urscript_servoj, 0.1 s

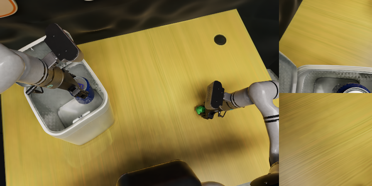R joints 9 94 -81 -85 -122 -91 115, 298 -310 43, 16 30 -94, 88 -47 0, 30. L joints -80 -61 117 72 81 95 -164, 407 125 337, 18 -23 -96, -90 -43 -6, 61. Camera 114 11 977, 33 -8 -94, -25 -97 0
servoj([0.1649, 1.6382, -1.4102, -1.4875, -2.1320, -1.5841, 2.0035]) # right
rq_move(138) # right
servoj([-1.4044, -1.0618, 2.0347, 1.2509, 1.4064, 1.6623, -2.8585]) # left
rq_move(11) # left

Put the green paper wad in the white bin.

servoj([0.1604, 1.6524, -1.4220, -1.5265, -2.1448, -1.5895, 2.0386]) # right
rq_move(193) # right
servoj([-1.3716, -1.0819, 2.0460, 1.2661, 1.4216, 1.6334, -2.8545]) # left
rq_move(171) # left
